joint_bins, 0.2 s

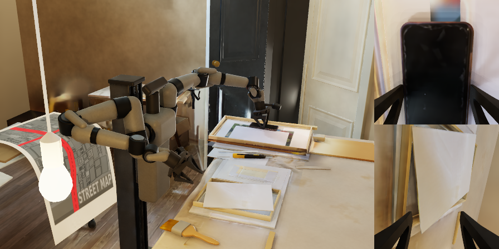R joints -114 124 -115 -140 -14 -8 -29, 326 -239 99, 74 28 -61, 59 15 79, 53. L joints -80 77 -74 -62 56 55 -45, 402 587 40, 27 1 -96, 1 -100 0, 73. Torso joints 458. Base. Camera 851 -1584 834, -36 87 -34, 92 38 0

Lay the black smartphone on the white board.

128 127 129 132 128 122 124 153 126 128 127 127 127 131 126 181 128 128 128 128
